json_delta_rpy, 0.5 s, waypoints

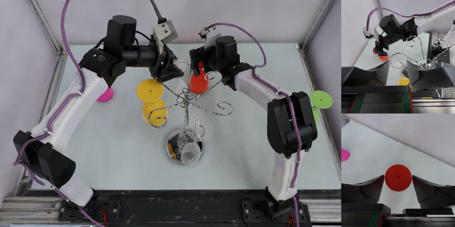R 519 -83 164, 79 44 -44, 48 -88 -1, 84. L 336 7 350, 29 -90 -34, -95 -31 0, 51. Camera -178 5 941, 51 3 -86, 1 -100 -3

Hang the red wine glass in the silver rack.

{"right": {"position": {"x": -0.1, "y": 0.0, "z": -0.1}, "rotation": {"roll": 0.0, "pitch": 0.0, "yaw": -0.1}}, "left": {"position": {"x": 3.2, "y": -0.4, "z": -11.4}, "rotation": {"roll": -0.7, "pitch": 1.3, "yaw": 0.5}, "grip": 0.12}}
